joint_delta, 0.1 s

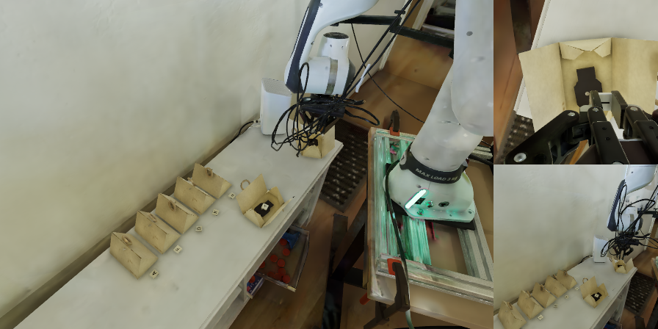R joints -9 24 -18 -153 56 172 9, 287 -238 93, -1 -2 -100, 100 1 -1, 17. Camera 298 571 764, 19 -64 -75, -96 -29 0

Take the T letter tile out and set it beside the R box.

R584434477443425491520483
